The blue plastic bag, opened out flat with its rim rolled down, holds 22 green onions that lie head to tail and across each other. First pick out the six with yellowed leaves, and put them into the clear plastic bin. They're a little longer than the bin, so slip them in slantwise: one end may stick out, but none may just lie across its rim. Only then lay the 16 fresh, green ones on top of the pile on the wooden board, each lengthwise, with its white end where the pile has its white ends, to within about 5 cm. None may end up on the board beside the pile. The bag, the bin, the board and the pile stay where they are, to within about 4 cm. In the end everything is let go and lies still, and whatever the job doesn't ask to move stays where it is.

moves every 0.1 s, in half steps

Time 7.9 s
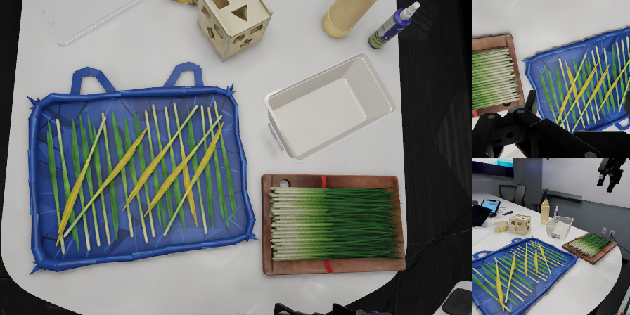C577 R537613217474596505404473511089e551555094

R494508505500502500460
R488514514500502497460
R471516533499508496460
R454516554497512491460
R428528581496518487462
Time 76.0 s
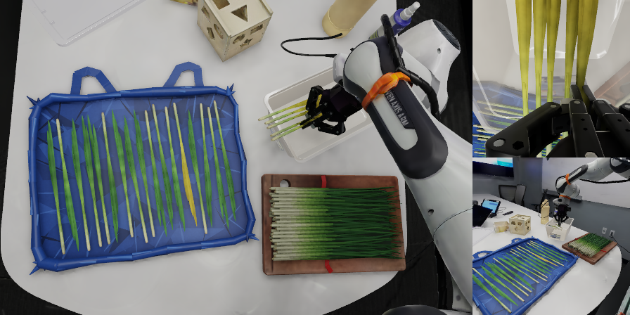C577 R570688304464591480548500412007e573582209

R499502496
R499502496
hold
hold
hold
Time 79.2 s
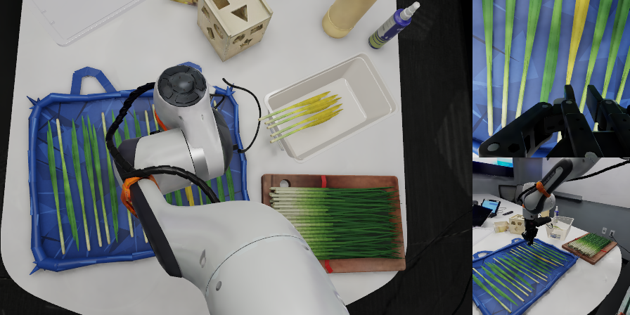C577 R492701294498600499404498473019e528569200

R490592542499520496500
R497554538502510496500
R498526532502506496500
R493508528500506497500
R492502524
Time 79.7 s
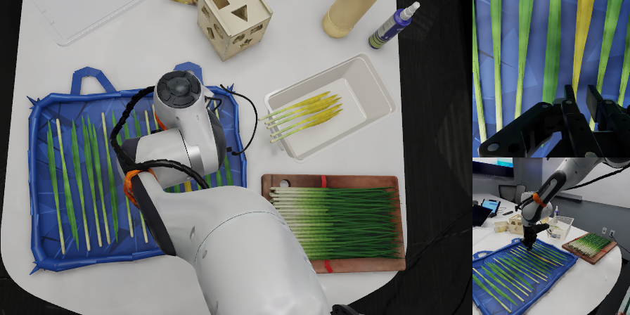C577 R492709297499600499403499477019e526577205

R494502520
R495506515
R495506513
R496506507
R497504503
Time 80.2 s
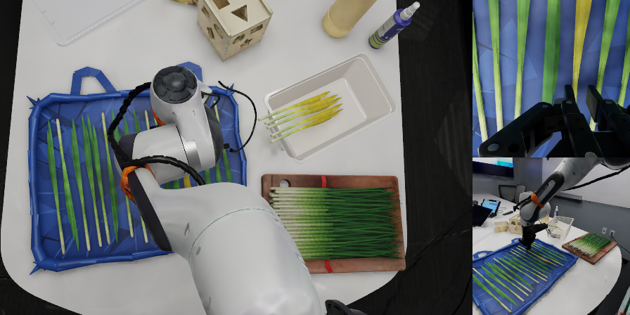C577 R492710299500600499402500479019e525578206

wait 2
R503498497
R503496497
R500498497
R500498497
R500498497
R500498497
R500498497
R500498497
R500498497
R500498497
R500498497
R500498497
R500498497
R500498497
R501502501
R503506503
R503512503
R503518503
R503520503
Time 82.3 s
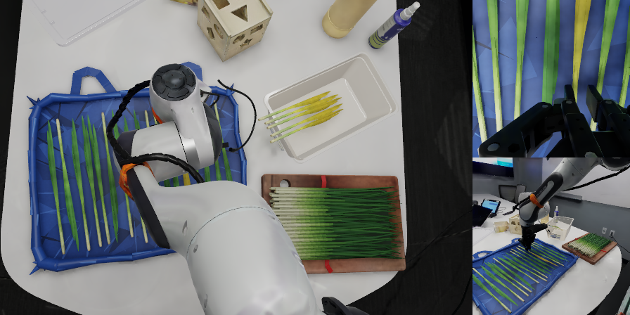C577 R492710300500600499402500480019e524579206

R501524501
R501524501
R501524504
R500524506
R500522506
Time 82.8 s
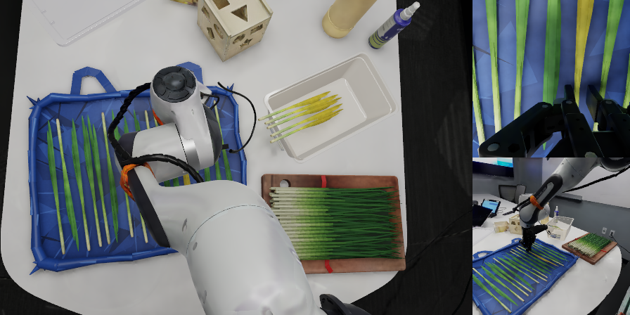C577 R492712299501600497402500480019e524580207

R498522507
R500520508
R498516510
R497514511
R497514511
R497514511
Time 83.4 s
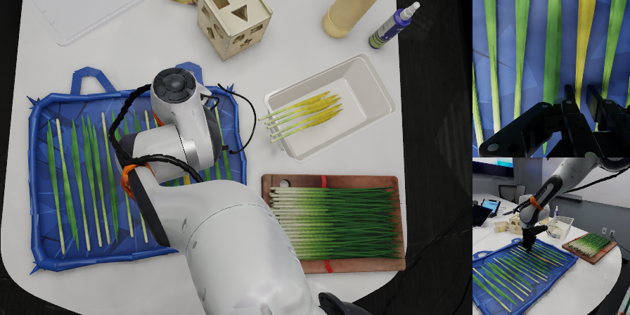C577 R492713298501600497402500480019e524581207

R498512513
R498510510
R497506508
R497506506
R500500500
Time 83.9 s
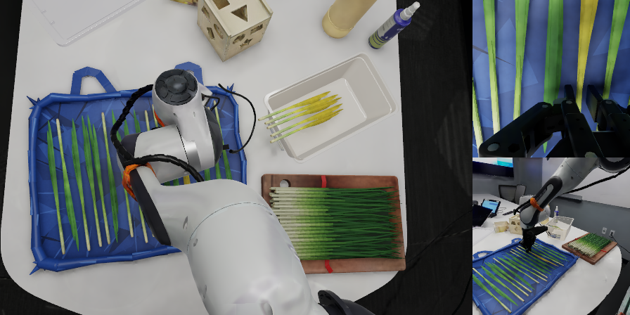C577 R492714299500600499402500480019e524581207

hold
hold
hold
R500500500500500500481
R500500500500500500481
R501500499500500500484
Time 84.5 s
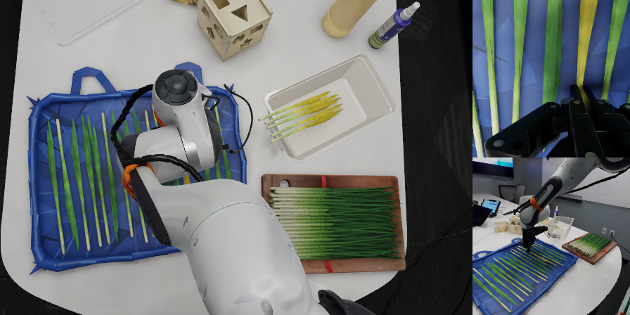C577 R492714299500600499402500479007e524581207

R501500499499500499494
R501500499499500499494
R501500499499500499495
R501488499
R501476499
R504446499500498500495
R507416499500496500495
R524372494501476499495
R541340486501458499495
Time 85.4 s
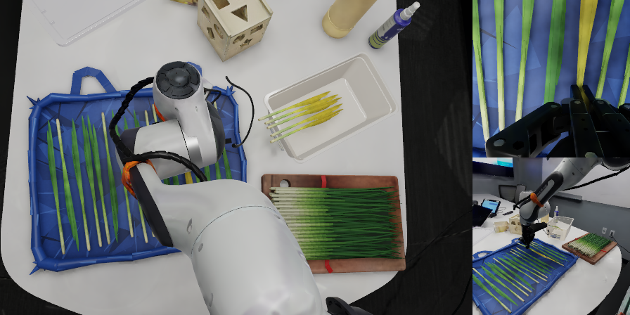C577 R493706302499600501403499474006e526577205

R566328477503436500495
R583328466506422500495
R598338458507412502495
R601350452507406502495
R601364450506402503495
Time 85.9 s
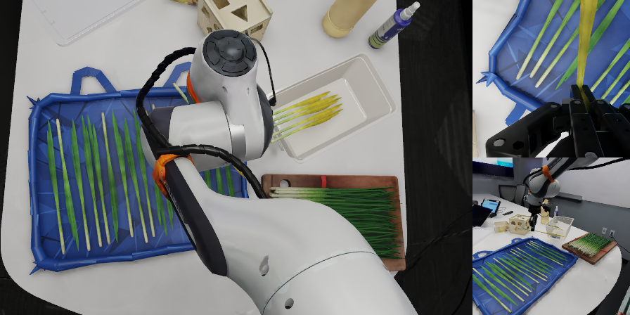C577 R507679304494600506428500430006e538562196

R597374448504398504495
R594392451501396507495
R591408453501394510495
R592438458501394513495
R596464462500394514495
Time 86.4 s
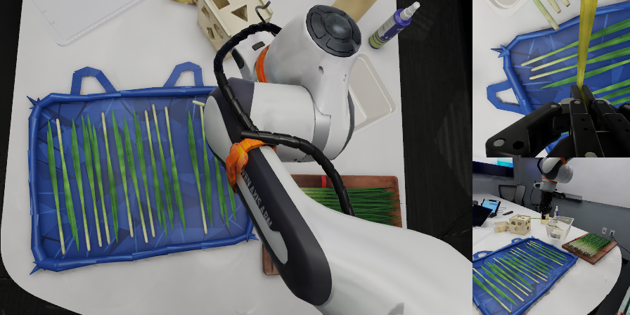C577 R526663300486599502486500401006e548555188

R612494464498398516495
R624512469495404518495
R631528476494422522495
R632540486492438524495
R617558500491456522495
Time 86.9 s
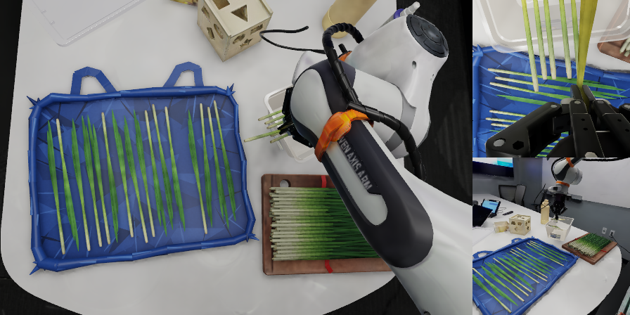C577 R552668294477597490538500407006e558558191

R601572512489470524495
R571570521489482521495
R550566527491490520495
R532552528492494515495
R522540526493496512495
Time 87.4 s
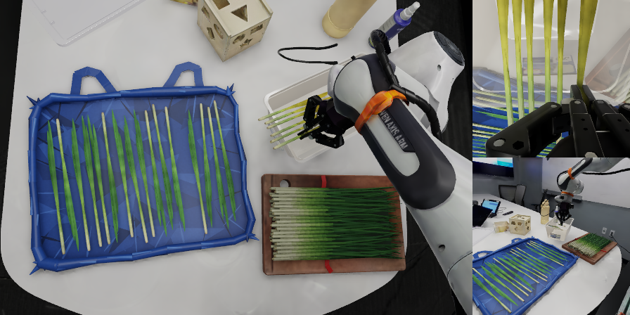C577 R567683297468593483547500412006e568569201

R516528523493496510495
R515522519493498510495
R509510513494498508495
R505498509496498504495
R501490504
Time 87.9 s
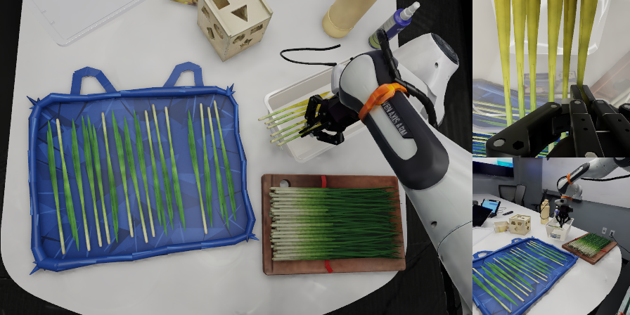C577 R570689299464592481547500412006e571576206

R496484501
R496482498
R494484497
R496488498
R496492498
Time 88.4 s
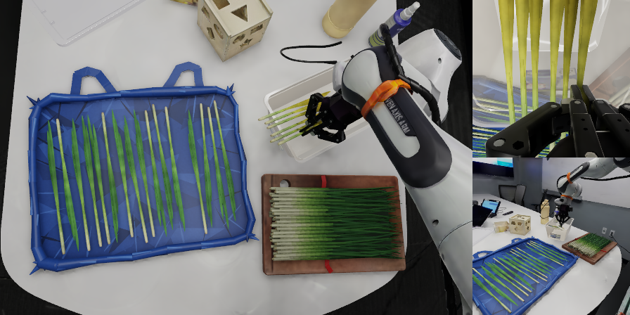C577 R569687300464591480548500412006e571576206

R499496499
hold
hold
R503502497
hold
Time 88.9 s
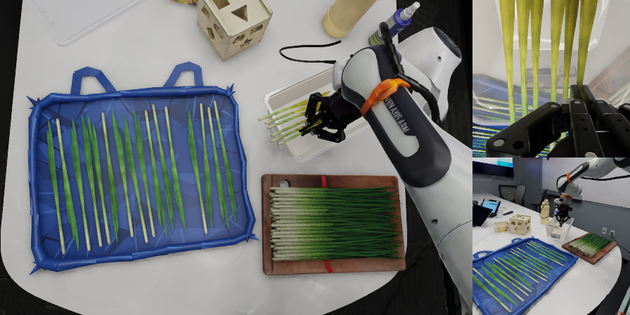C577 R569687300464591480548500413006e571577206

hold
hold
hold
R499500499500502500514
R500500500500502500513
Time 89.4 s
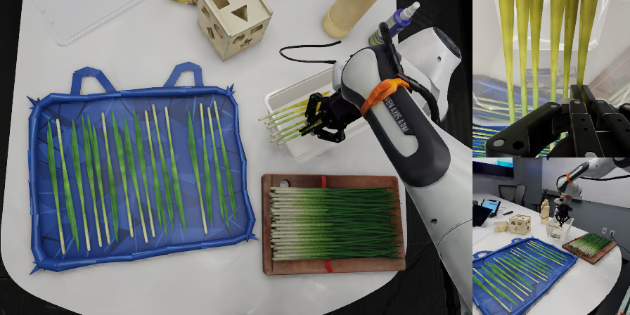C577 R569687300464591480548500412011e571576206

R494490497501502499512
R490480493
R472456485504504493500
R457432477506508486500
R434422474509532480500
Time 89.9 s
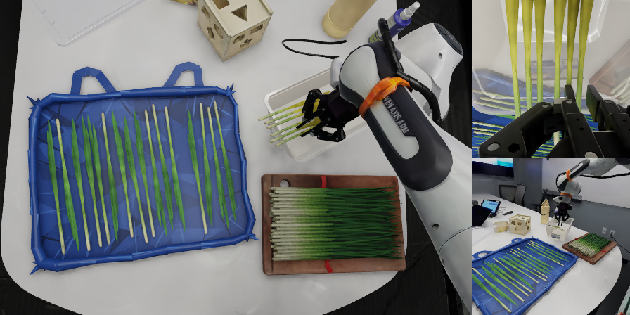C577 R566682300465592481546499411019e568573204

R420422476511554476500
R414438476509578475500
R417456476506592475500
R421470478502602473500
R424476481501608475500
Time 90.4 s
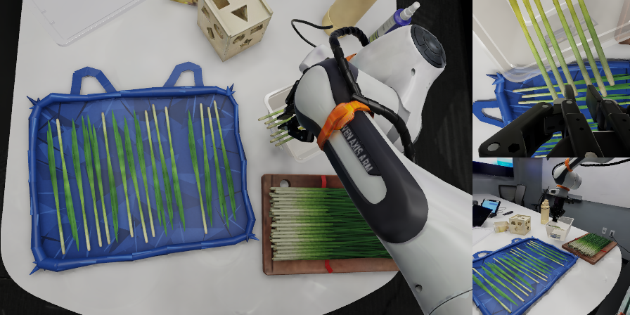C577 R549672300474597498497498400019e557559193

R424478486499610476500
R427478489498610474500
R435480492497602476500
R441484495495594477500
R448506500495586480500
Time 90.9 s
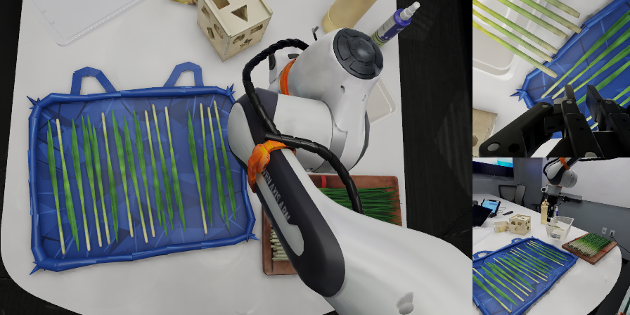C577 R533668300489599505436496423019e547555188

R453528503495580483500
R454578507495576486500
R454620513493576487500
R457660518492572488500
R457680524492566488500
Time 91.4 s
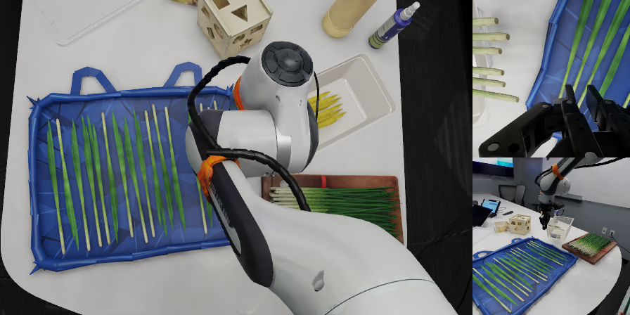C577 R523683297496600500407497463019e541560193

R469670529496546490500
R481654532500530492500
R490616531503516494500
R496582528504508496500
R498544527506504497500
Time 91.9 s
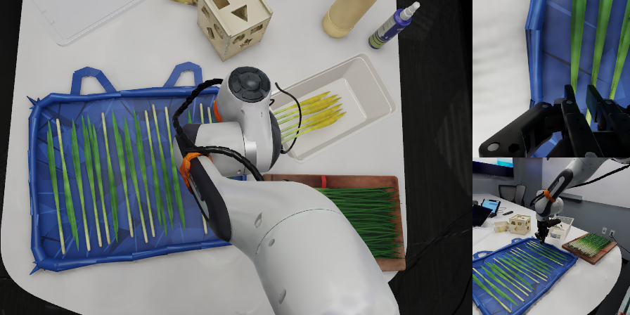C577 R520708298499600497402499479019e536572205

R496520523506500497500
R494506520
R494502517
R494504514
R494506511
